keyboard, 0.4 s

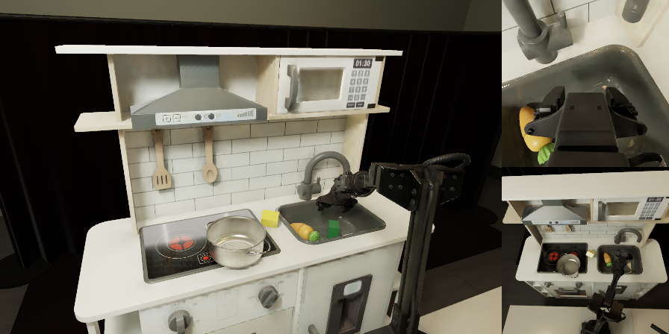R 223 403 718, -1 73 69, 100 3 -2, 50. Camera 416, 1 38 93, 100 -2 0

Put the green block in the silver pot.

> d3 f15 s9 k7 e5 l1
